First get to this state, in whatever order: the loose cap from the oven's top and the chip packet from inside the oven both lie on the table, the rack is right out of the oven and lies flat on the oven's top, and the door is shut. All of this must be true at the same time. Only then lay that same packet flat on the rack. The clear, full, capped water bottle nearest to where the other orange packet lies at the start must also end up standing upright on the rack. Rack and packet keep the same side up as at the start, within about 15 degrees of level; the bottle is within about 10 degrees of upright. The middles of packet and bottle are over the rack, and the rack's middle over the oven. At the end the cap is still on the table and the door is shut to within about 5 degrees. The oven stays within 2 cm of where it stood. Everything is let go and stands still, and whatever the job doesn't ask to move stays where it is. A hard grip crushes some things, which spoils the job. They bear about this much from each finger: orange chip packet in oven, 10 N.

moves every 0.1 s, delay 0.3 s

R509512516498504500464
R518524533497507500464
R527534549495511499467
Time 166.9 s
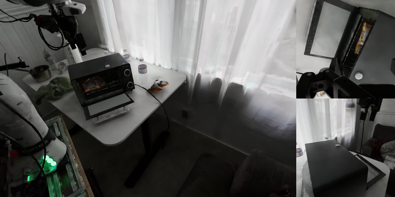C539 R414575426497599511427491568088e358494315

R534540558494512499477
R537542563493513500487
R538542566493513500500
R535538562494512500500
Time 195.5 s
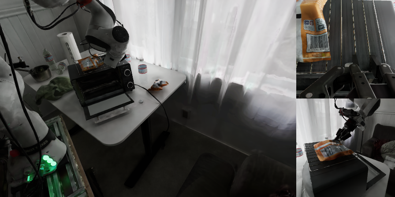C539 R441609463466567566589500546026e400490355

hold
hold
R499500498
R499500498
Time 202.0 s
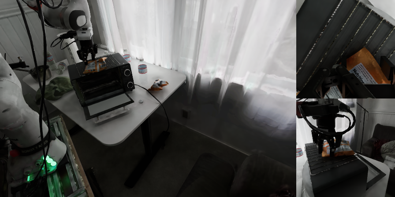C539 R404609470483598506549503587059e394490361

R507501493504506499500
R506501494504506499500
R503501494504505499500
R501501495503503499500
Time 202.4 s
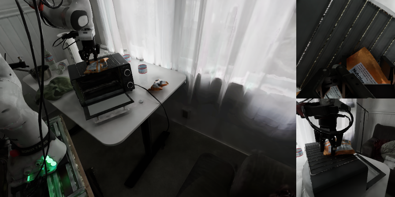C539 R407609469484599506552503585059e394490361

R500501496503502499500
R499501497503502499500
R499501497503502499500
R499501497503502499500
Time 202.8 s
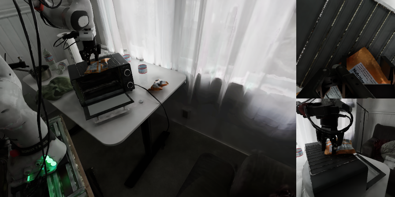C539 R408609468484599507554503584059e394490360

R499501497503502499500
R499501497
R499501498
R498501499
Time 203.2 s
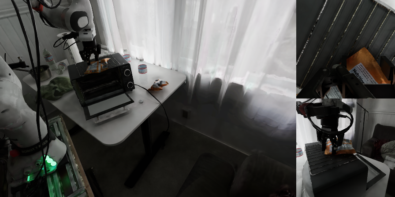C539 R408609468485598509556501583059e393489360

hold
R498500502
R498500502
R498500502
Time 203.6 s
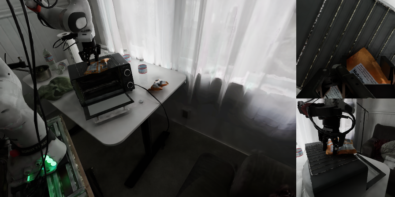C539 R408610467486599510557500582059e391489358

R498500502
R498500502
R498500502
R499500502
